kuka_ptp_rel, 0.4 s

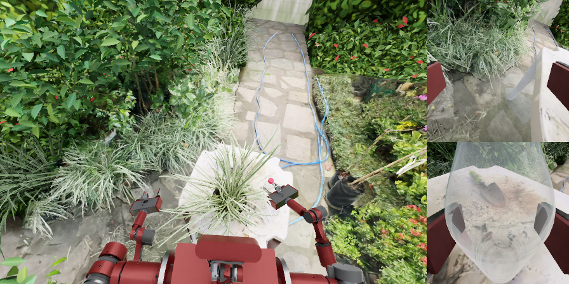R joints 115 -61 -101 -105 52 58 -13, 532 -266 162, 76 50 -42, 55 -84 -1, 62. L joints -67 -97 105 -142 20 52 -23, 460 424 136, 93 1 -38, 12 -95 27, 92. Camera -84 27 1285, 64 4 -77, 6 -100 0

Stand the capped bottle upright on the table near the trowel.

R: PTP_REL {A1 14.12, A2 -7.33, A3 -8.83, A4 17.99, A5 10.37, A6 0.54, A7 -13.85}
R: GRIP(21.6)
